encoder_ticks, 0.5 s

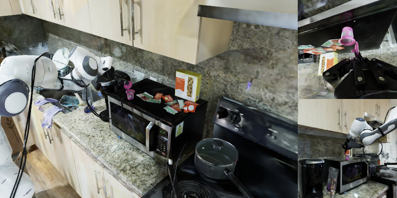R joints -13 -3 6 -112 -47 148 66, 689 -130 386, 62 -46 -64, 62 78 3, 4. Camera -332 -715 925, 80 35 -48, 40 -92 0
1904,2015,2113,768,1517,3736,2797,4

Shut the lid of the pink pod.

1855,1954,2087,634,1504,3947,3058,0
